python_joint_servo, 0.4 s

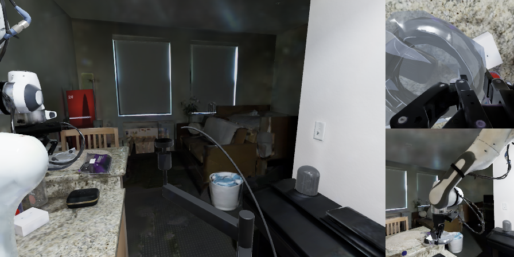R joints -4 -7 12 -144 2 143 -16, 472 71 275, 9 1 -100, -41 91 -3, 23. Camera -394 -277 564, 94 -29 -20, -30 -95 0
arm.servo_j([-0.065, -0.126, 0.216, -2.514, 0.036, 2.491, -0.283])
arm.gripper.move(0.023)

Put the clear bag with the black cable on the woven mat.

arm.servo_j([-0.040, 0.289, 0.224, -1.977, -0.113, 2.346, -0.447])
arm.gripper.move(0.000)
